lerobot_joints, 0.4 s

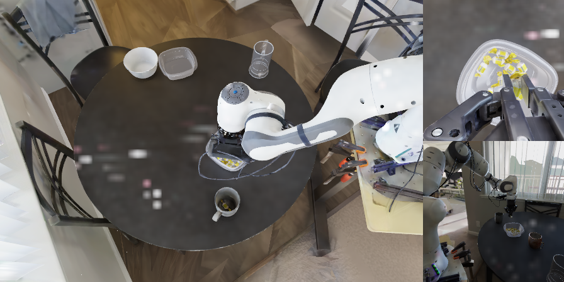R joints 44 40 -39 -98 30 127 89, 653 126 157, 0 0 -100, 100 -8 0, 16. Camera 680 552 1053, 4 -46 -89, -100 -7 -1
{"j1.pos": 44.2, "j2.pos": 39.9, "j3.pos": -38.8, "j4.pos": -98.1, "j5.pos": 30.2, "j6.pos": 127.3, "j7.pos": 88.6, "grip.pos": 18}

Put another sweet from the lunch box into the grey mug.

{"j1.pos": 46.6, "j2.pos": 42.9, "j3.pos": -37.2, "j4.pos": -92.8, "j5.pos": 30.1, "j6.pos": 125.5, "j7.pos": 94.4, "grip.pos": 1}
